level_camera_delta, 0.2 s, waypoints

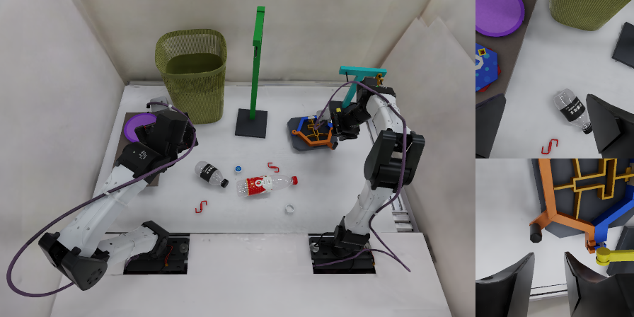R 385 829 582, -33 93 15, -1 -16 99, 35. L -195 680 460, -19 53 83, 95 -12 29, 90. Camera 943, 0 87 50, 100 0 0

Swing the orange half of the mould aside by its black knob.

R496502487490496503501 L500500500
